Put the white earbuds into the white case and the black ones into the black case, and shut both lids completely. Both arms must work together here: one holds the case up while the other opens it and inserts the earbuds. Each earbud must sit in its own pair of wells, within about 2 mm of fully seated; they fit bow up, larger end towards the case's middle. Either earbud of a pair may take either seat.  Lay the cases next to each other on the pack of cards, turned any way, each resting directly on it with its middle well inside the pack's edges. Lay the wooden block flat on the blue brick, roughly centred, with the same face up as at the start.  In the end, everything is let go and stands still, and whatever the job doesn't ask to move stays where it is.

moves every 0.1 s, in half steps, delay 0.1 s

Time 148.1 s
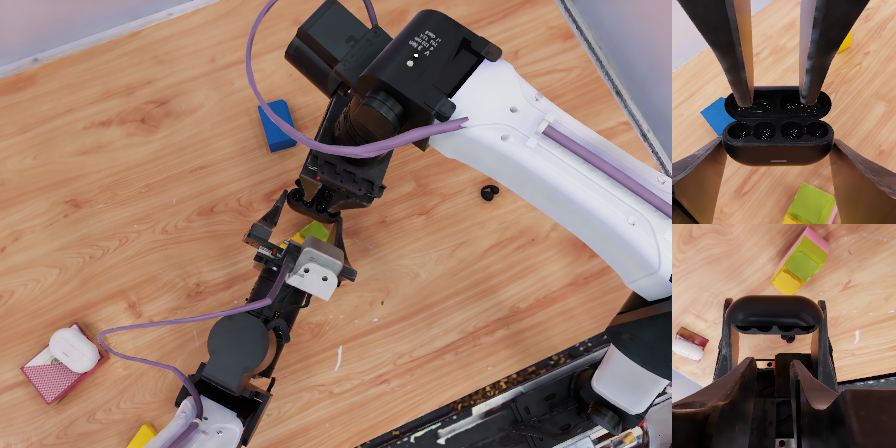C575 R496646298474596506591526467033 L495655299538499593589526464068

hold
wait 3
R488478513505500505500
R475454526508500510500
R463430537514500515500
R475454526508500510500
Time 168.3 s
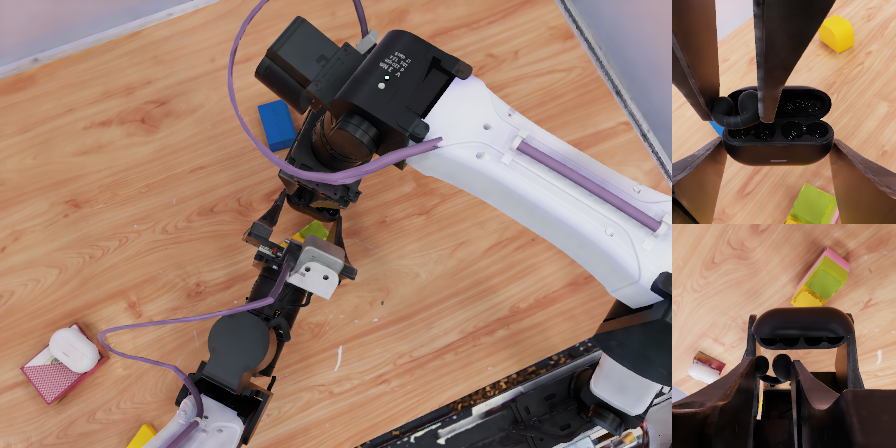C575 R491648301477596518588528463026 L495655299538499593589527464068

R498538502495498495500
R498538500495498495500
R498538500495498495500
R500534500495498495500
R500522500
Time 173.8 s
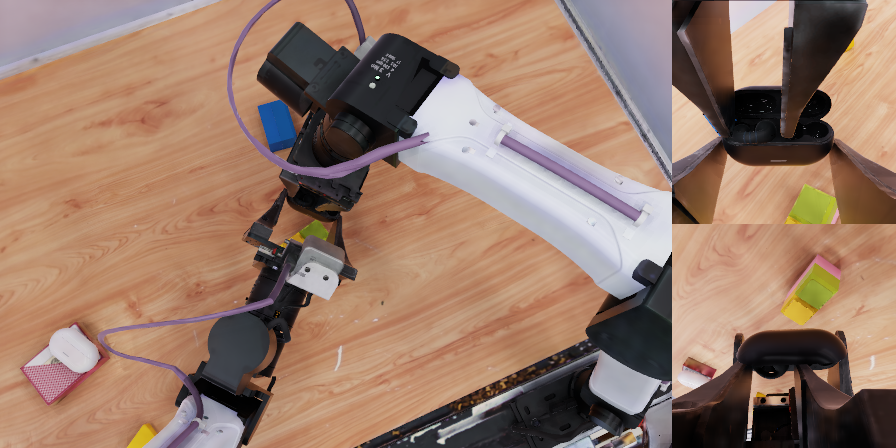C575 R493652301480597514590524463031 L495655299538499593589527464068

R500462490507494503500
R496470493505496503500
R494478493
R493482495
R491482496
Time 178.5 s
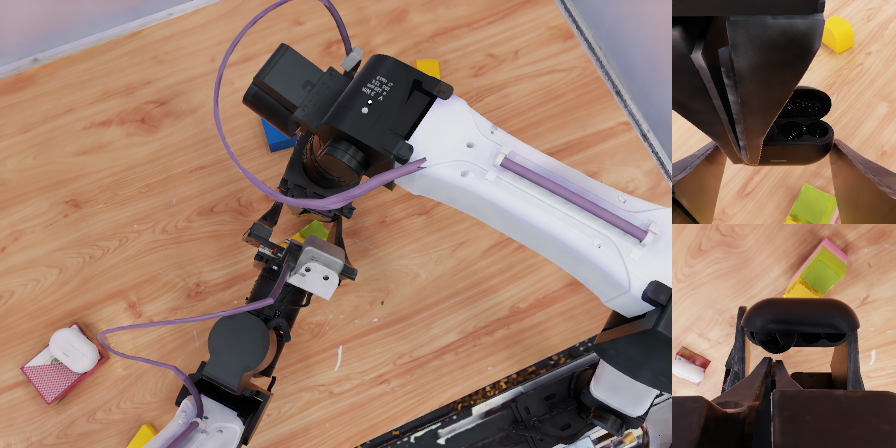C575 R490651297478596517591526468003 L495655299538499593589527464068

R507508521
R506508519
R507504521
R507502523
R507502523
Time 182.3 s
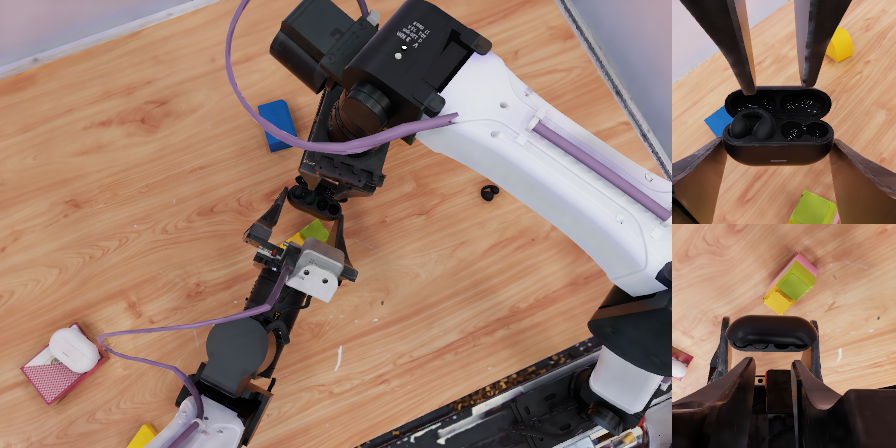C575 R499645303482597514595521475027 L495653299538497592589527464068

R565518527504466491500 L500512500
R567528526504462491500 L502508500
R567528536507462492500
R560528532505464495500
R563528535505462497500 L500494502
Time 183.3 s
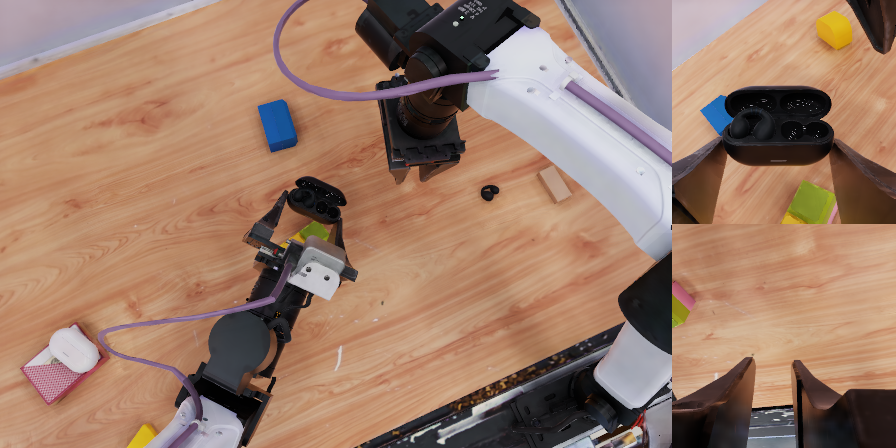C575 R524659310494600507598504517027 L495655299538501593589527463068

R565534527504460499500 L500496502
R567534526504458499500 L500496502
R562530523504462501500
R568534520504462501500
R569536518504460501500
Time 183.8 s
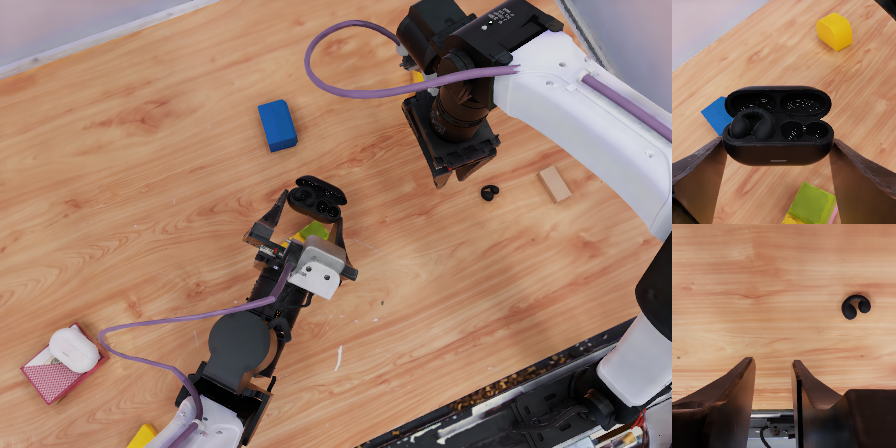C575 R537667312498600504592500539027 L495655299538500593589527463068

R563532517504462501500
R559530516502464502500
R549526516503468503500
R543524511503472503500
R537520510505476505500
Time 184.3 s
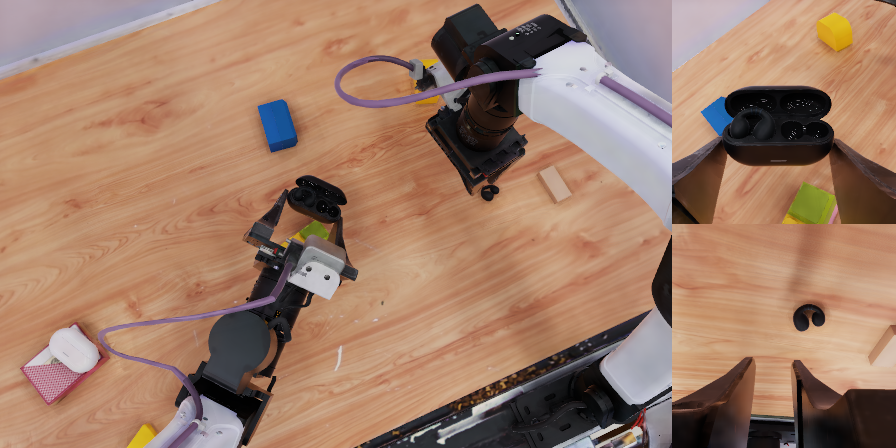C575 R549674312501600500582499557027 L495655299538500593589527463068

R531514510505480505500
R525510511505484505500
R517506511505490505500
R512508510505494505500
R512512508503496505500
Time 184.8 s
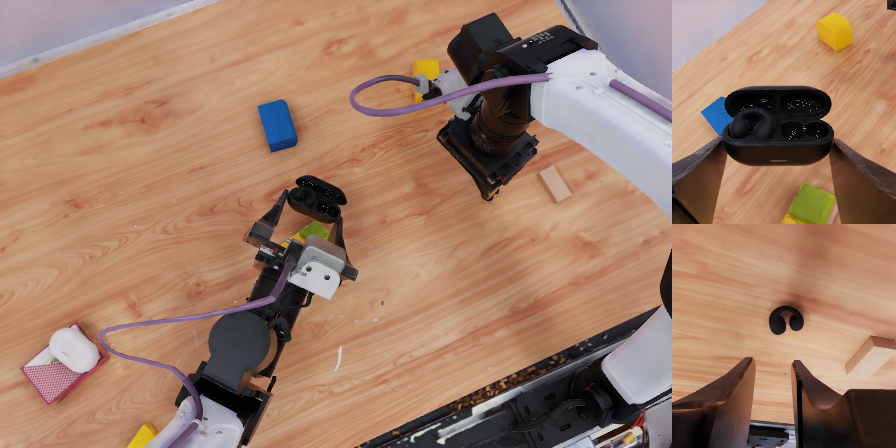C575 R553677312501600500575499566027 L495655299538500593589527463068

R513514505503498505500
R513516505
R511514506
R508508507503500505500
R504502507505502505500
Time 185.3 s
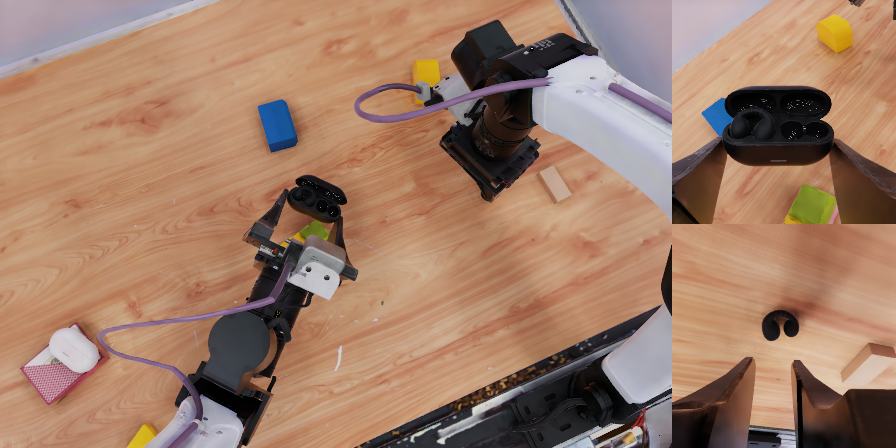C575 R555680312501600500573500568027 L495655299538500593589527464068

R503502505503502505500
R503502505503502503500
R505502505
R503500503
hold
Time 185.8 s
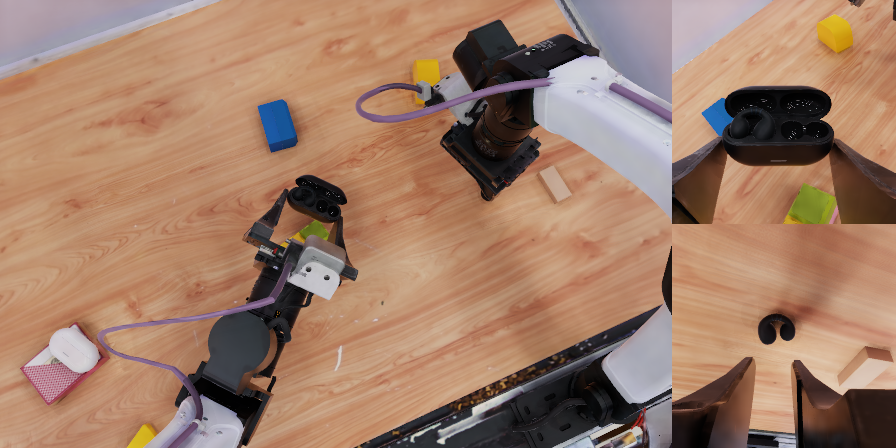C575 R555680312500600501573499568027 L495655299538500593589527464068

hold
R496498501
hold
hold
hold
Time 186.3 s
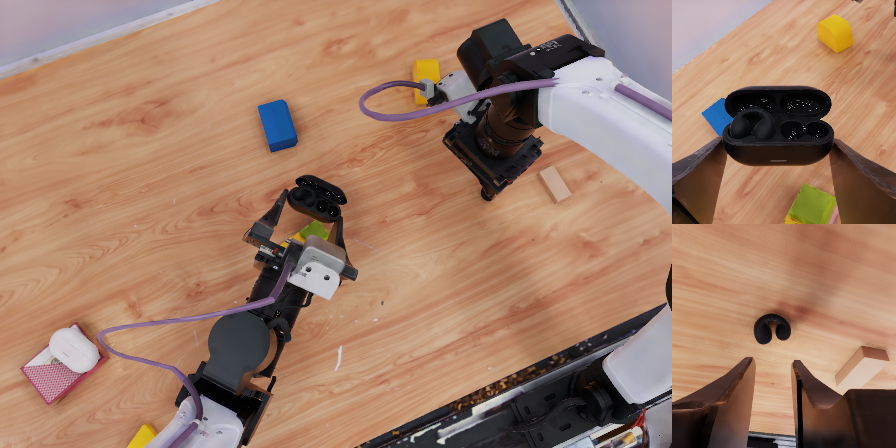C575 R556680313500600502573499568027 L495655299538500593589527464068

R498508498498500502515
R498514500499498504515
R496524501498498502511
R497526503
R495528503
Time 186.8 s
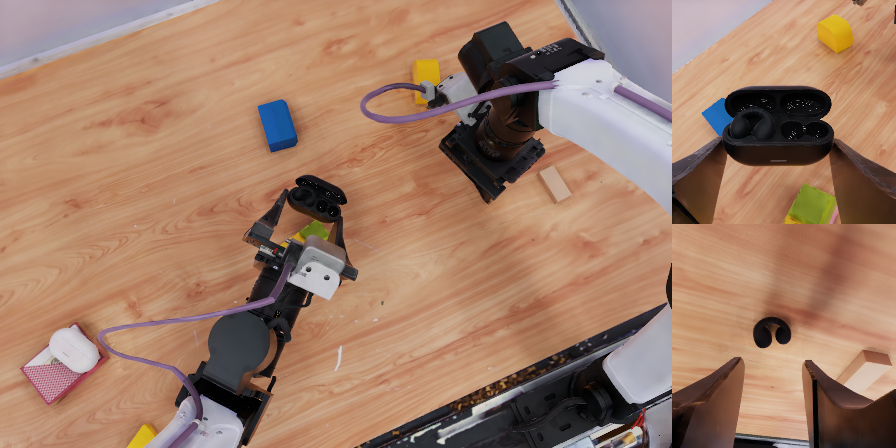C575 R556681313499600502573499568041 L495655299538500593589527464068

R496526501
R496528499
R498532498
R497534497
R497534497
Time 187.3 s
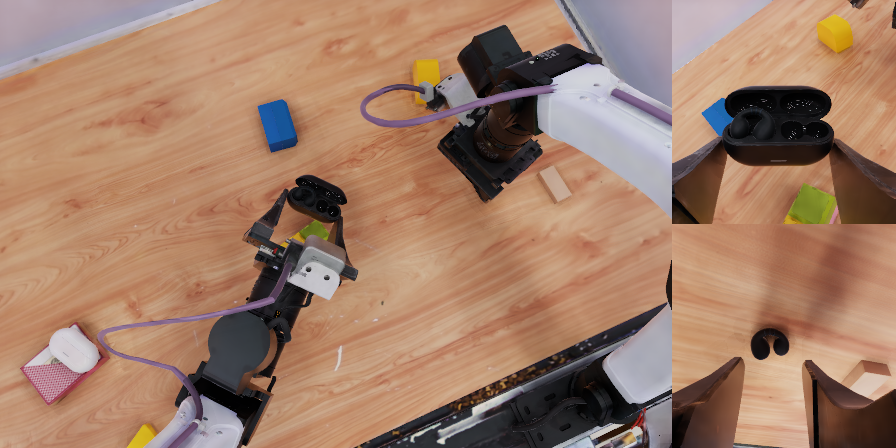C575 R556684314498600504573498568041 L495655299538500593589527464068

R497534497494500499500
R497528497494500499500
R499524496494500499500
R499522494494500499500
R499520494494500499500
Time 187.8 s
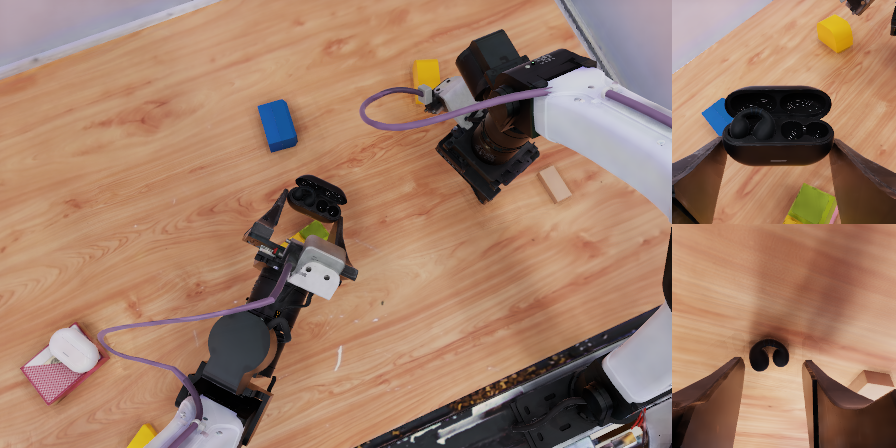C575 R555685314498600505573498568041 L495655299538500593589527464068

R498520492494500499500
R499520494494500499500
R499518494494500499500
R499512496
R500504498
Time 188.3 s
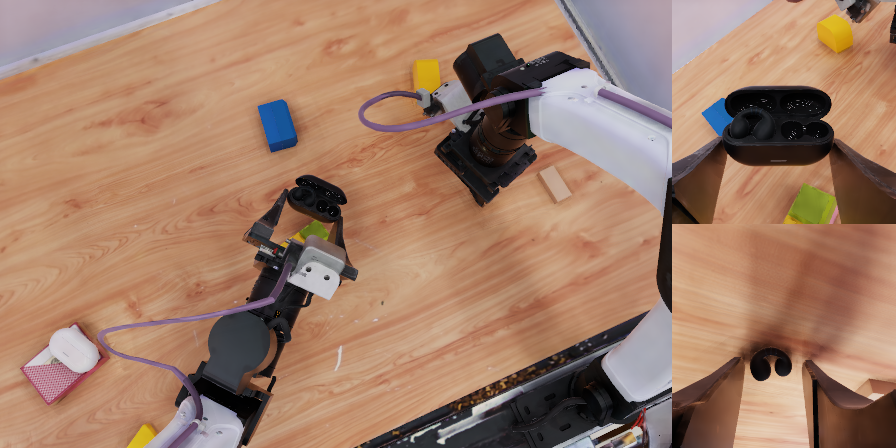C575 R555687313498600502573500568041 L495655299538500593589527464068

hold
hold
R500500498500500500495
R500500498500500500495
R500500498500500500492
R500500498498500500492
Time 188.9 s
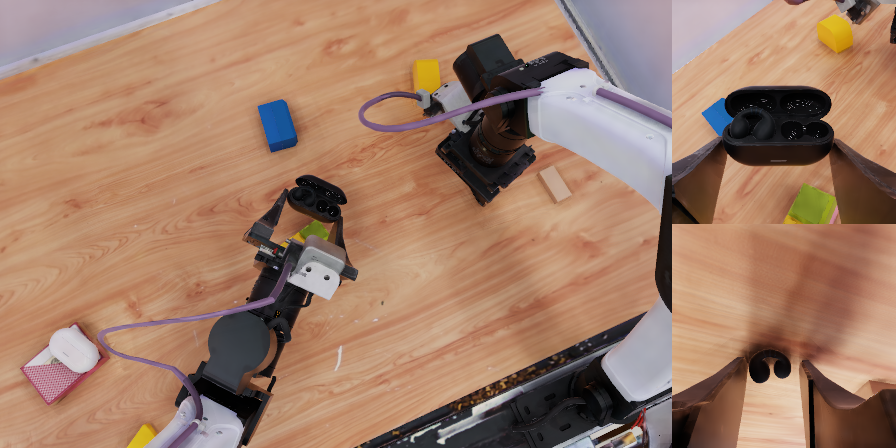C575 R556688314499600502573500568037 L495655299538500593589527464068

R500500498498500500492
R499500496498500500492
R497500495498500500492
R495500495498500500492
R495500495498500500492
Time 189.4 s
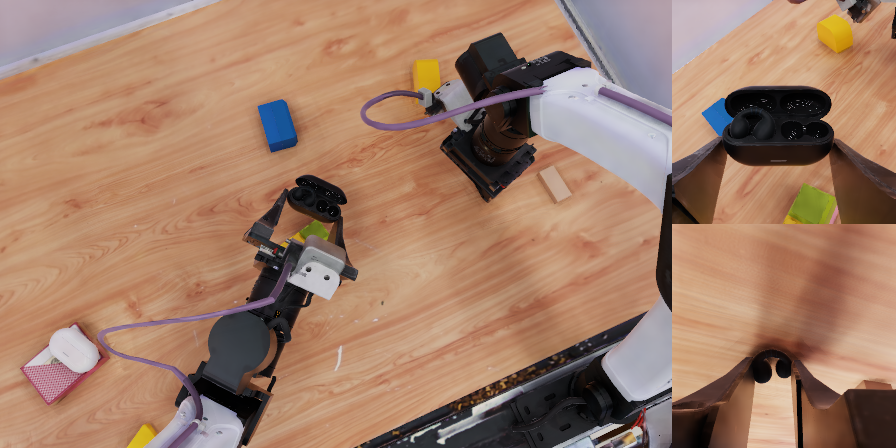C575 R556688314499600503573499568026 L495655299538500593589527464068

R495500495498502502495
R495500497498502502495
R495484497498500502506
R495468497
R473438498502514502500
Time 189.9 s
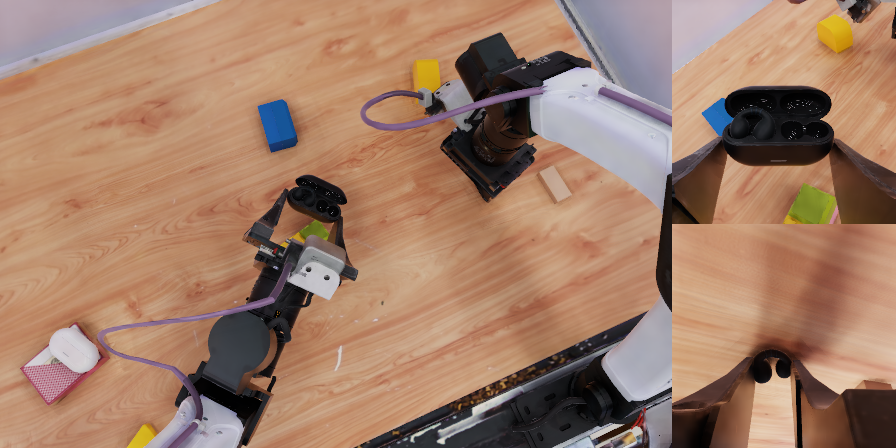C575 R556688314499600502573499568026 L495655299538500593589527464068

R451410502508526500500
R428394510518538500500
R420390507523548501500
R424394498523554501500
R430396497525560501500
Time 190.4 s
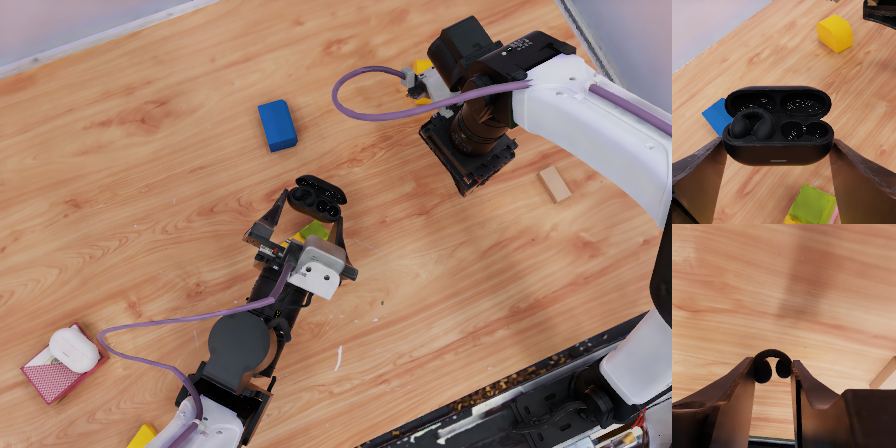C575 R543676313496600505583501556026 L495655299538500593589527464068

R432400497525560503500
R433400494526562505500
R433400492526562509500
R433398492529562510500
R434398488527562512500
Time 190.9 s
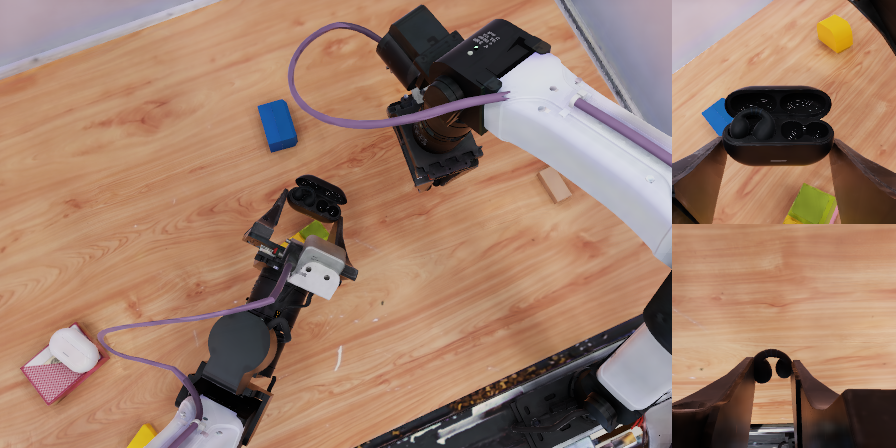C575 R527664309495599514596501528026 L495655299538500593589527464068

R434398488528560514500
R437400485527560519500
R441402484527560521500
R443404482526560523500
R443402482526560525500
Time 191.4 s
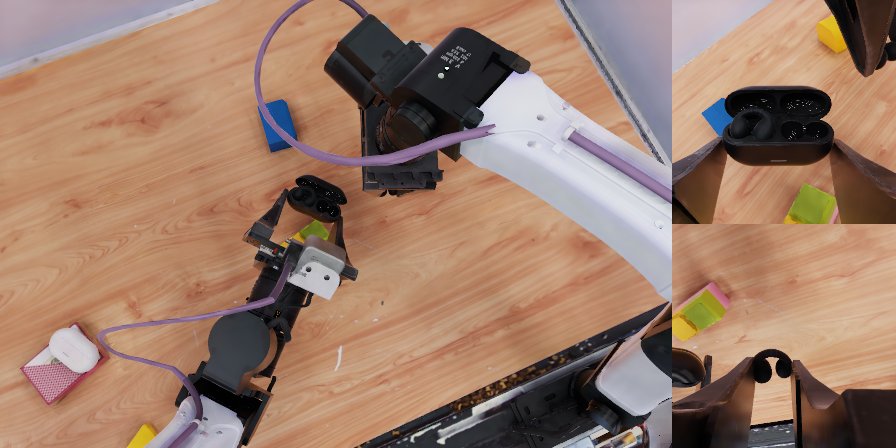C575 R514653303492597521600508502026 L495655299538500593589527464068

R443412482524558527500
R449424484524554525500
R461434490521546522500
R474456504520536518500
R487470513519526514500
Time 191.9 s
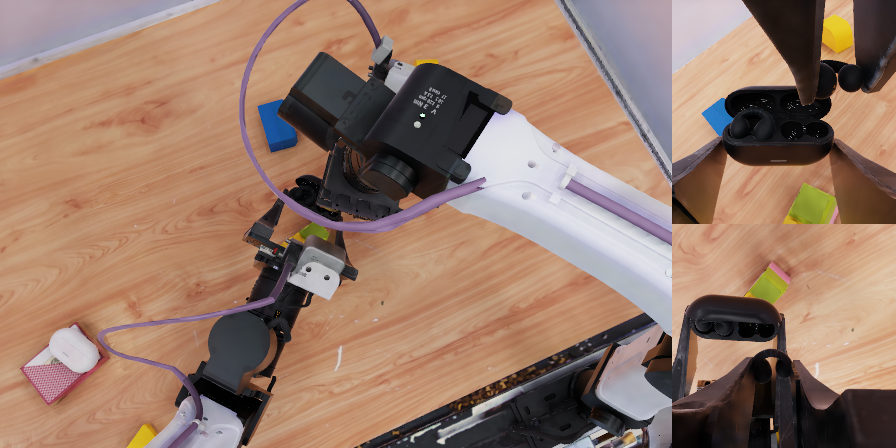C575 R502646296487595528595520476026 L495655299538500593589527464068

R494482518521518510500
R496488517520512506500
R494486518520510506500
R492484518520508506500
R494488520518508506500
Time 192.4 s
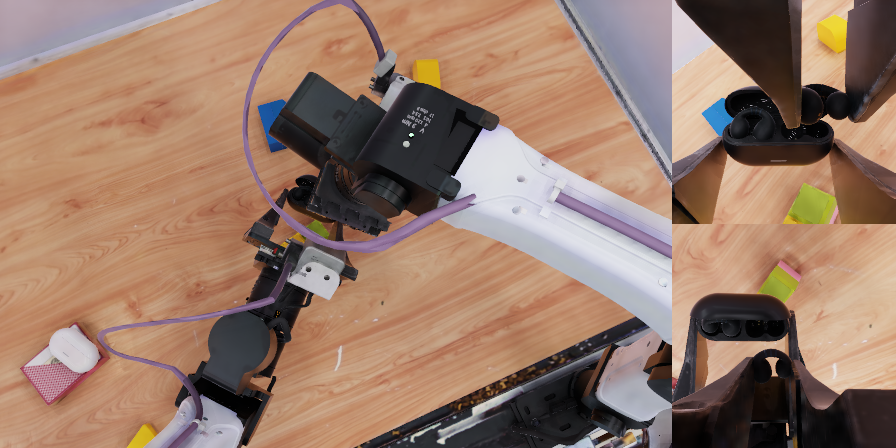C575 R500648295488595530593522471026 L495655299538500593589527464068

R496490517518506506500
R496488517517506504500
R498480517517504504500
R496472519518504506500
R500472520517504504500
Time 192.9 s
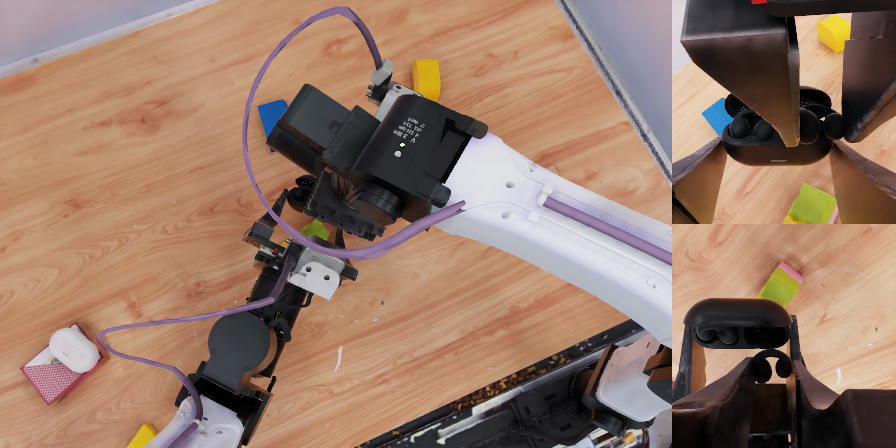C575 R499651295487594530593522470026 L495655299538500593589527464068

R502472520517504504500
R502474520517504504500
R502474518515504503500
R503478512513504503500
R502486508509502502500
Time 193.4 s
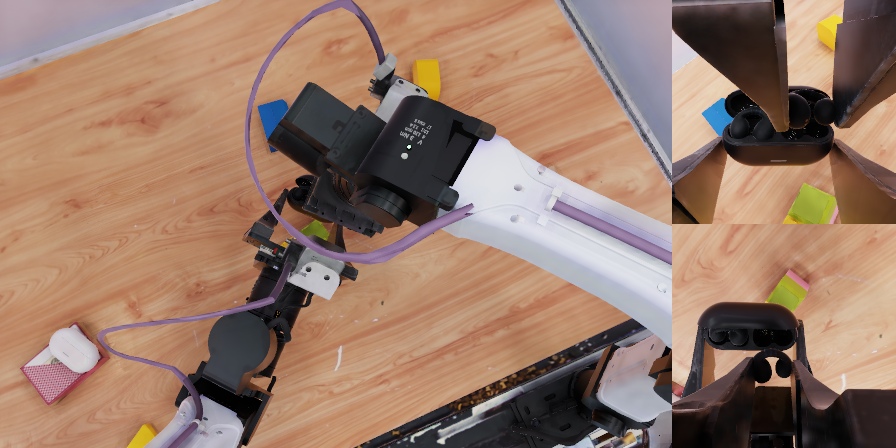C575 R500648297486592536592525470026 L495655299538500593589527464068

R499494504
hold
R500506500
R502506498
R502506498
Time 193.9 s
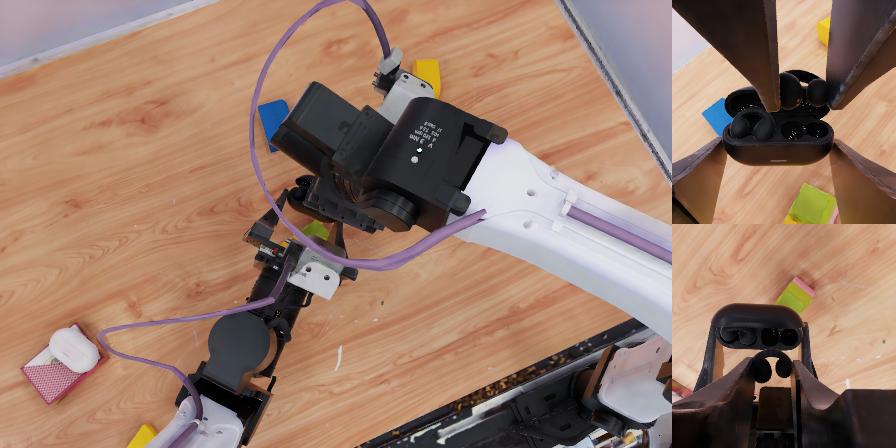C575 R499647298485591539591527470026 L495655299538500593589527464068

R502506498
hold
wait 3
R498506498484496503500
R497510497471494508500
R497514497460490513500
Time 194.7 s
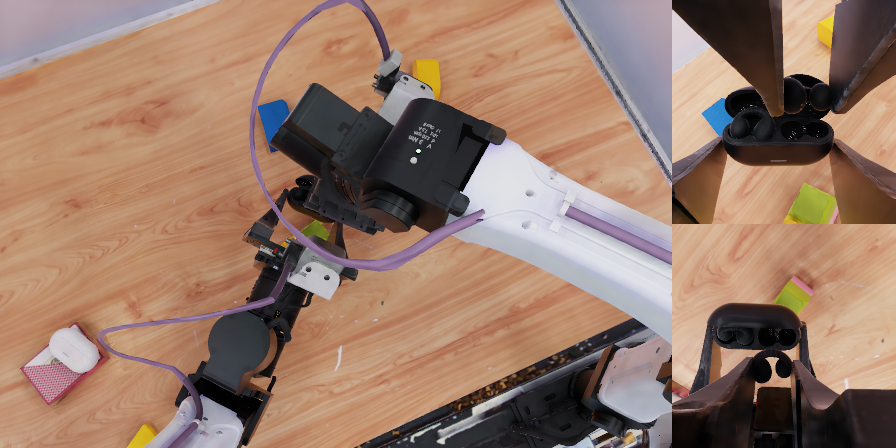C575 R499647297485592537591527470026 L495655299538500593589527464068

R496518499452488515500
R491520496461486511500
R486518491473486508500
R487514488484490503500
R489512494491492504500
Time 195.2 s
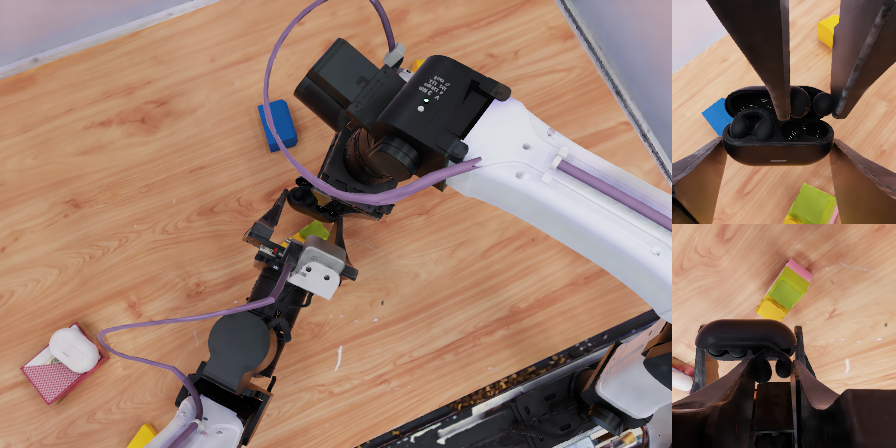C575 R500651298479596519590527467026 L495655299538500593589527464068

R490516502492494502500
R493518504494494501500
R493520506494496499500
R493520506494496499500
R495520503494496499500
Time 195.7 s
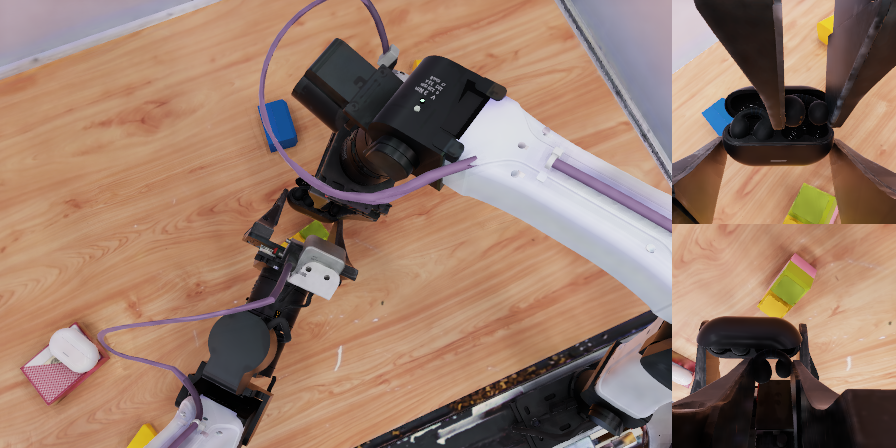C575 R499652298477596517591527468026 L495655299538500593589527464068

R497518503494496499500
R497514503494496501500
R498514502494496501500
R498514500494496499500
R500514500494498499500
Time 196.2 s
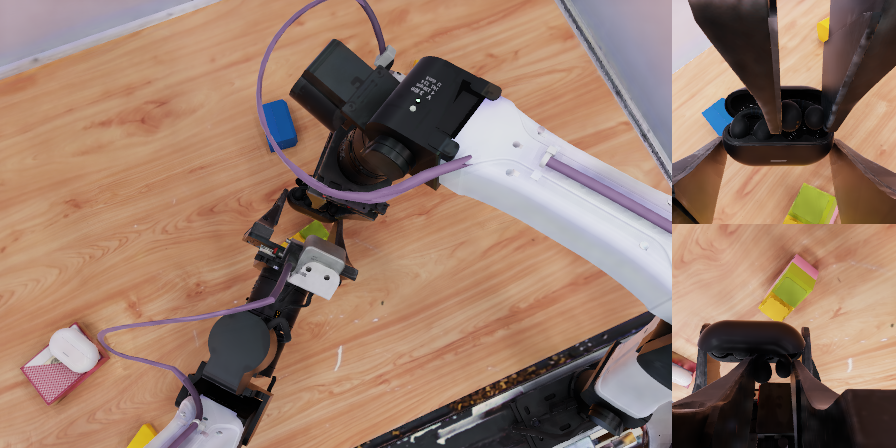C575 R498652298477596517591528469026 L495655299538500593589527464068

R500512500
R500508500
hold
hold
hold
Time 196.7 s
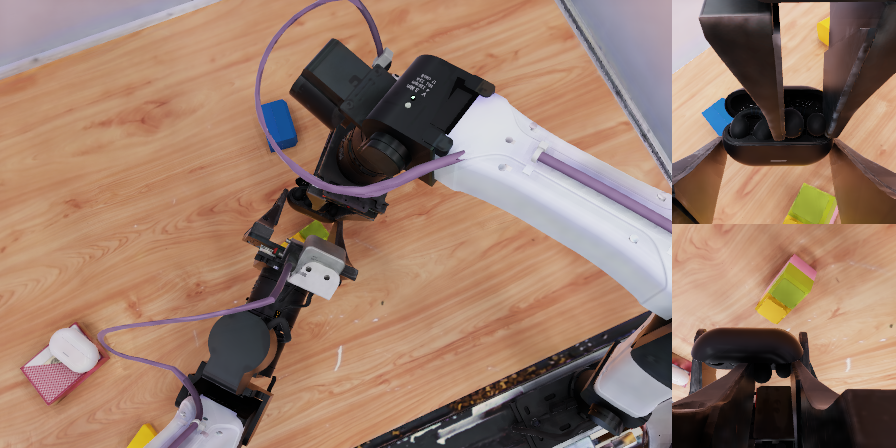C575 R498654298477596515591527469026 L495655299538500593589527464068

hold
R500500502502500500514
R500500502502500500505
hold
R498500500500500500495
hold
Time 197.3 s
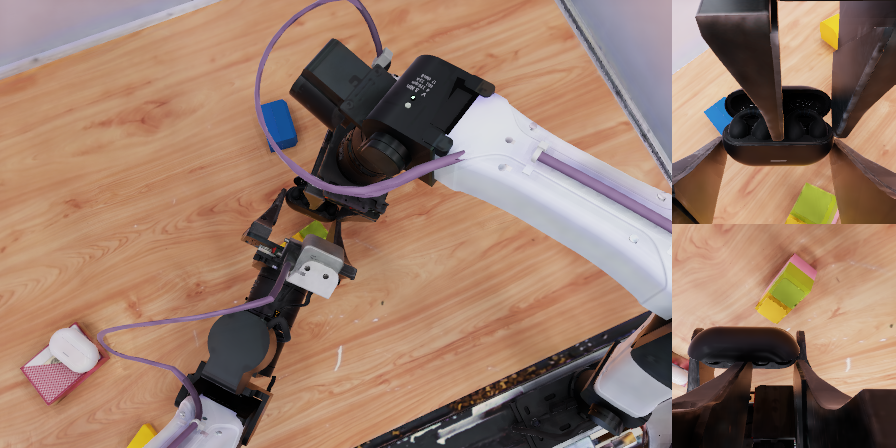C575 R498654298477596515591527469031 L494655299537500593589527464068

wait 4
R502490498
R503482495
R507470496500502500500
R512458497500506500500
R511444506496504501500
R511436512495502503500
R512448538491500504500
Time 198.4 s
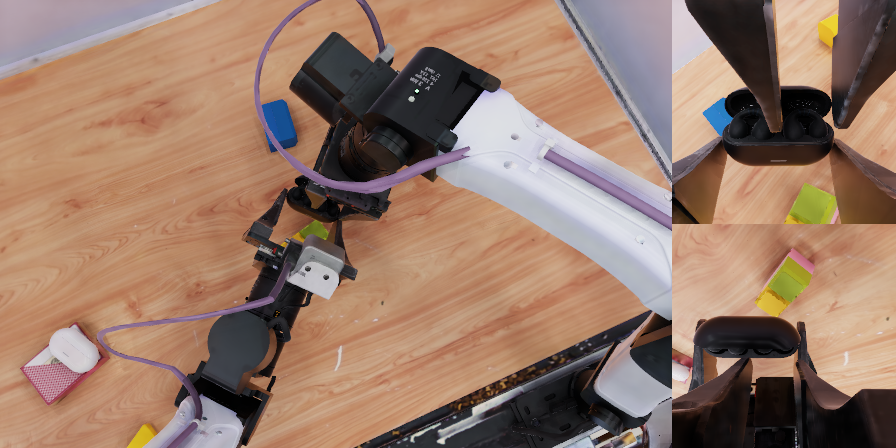C575 R499650298477596514591526468031 L495655299538500593589527464068

R516474552486498503500
R514496538485496499500
R511508532484494500500
R505506521486490503500
R498496521489490506500
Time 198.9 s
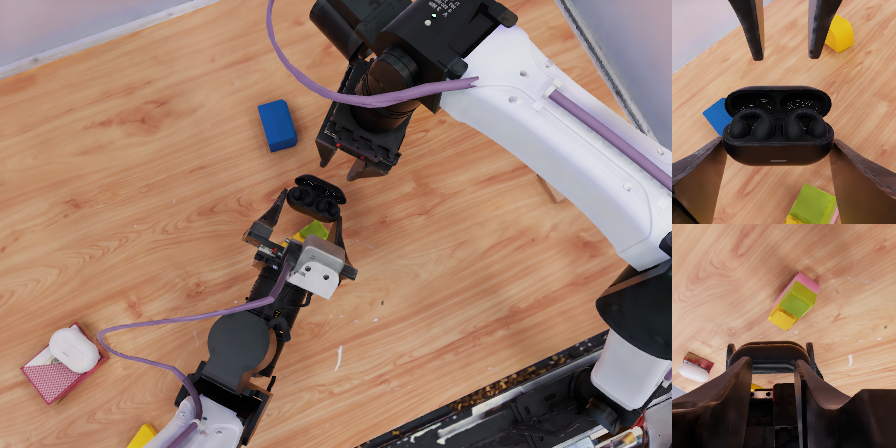C575 R501648309477597509590525465031 L495655299538500593589527464068

R497504515493492506500
R497508507495496503500
R494508499
R493504497
R491508496
